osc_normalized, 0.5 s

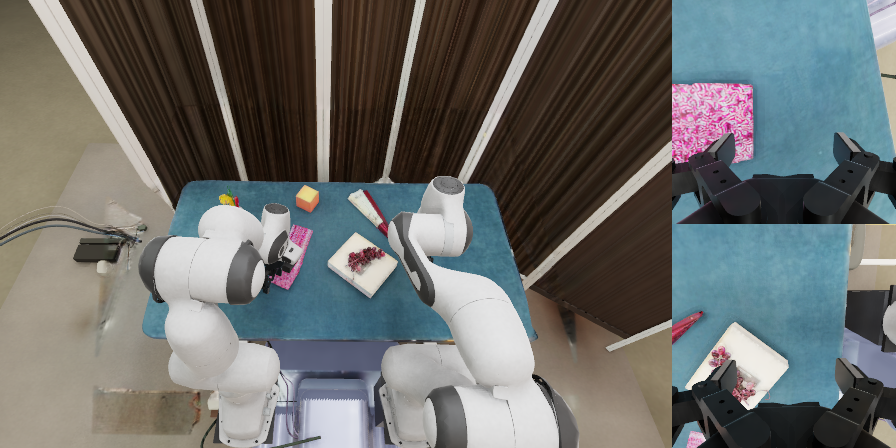R 327 -256 296, -1 -1 -100, -100 -1 1, 85. L 338 205 67, -29 12 -95, -88 36 31, 85. Camera -199 12 1251, 55 -2 -83, 1 -100 3

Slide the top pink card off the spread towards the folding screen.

[0.000, 0.000, 0.000, 0.000, 0.000, 0.000, -1.00, 0.002, -0.005, -0.019, -0.005, 0.007, -0.005, -1.00]
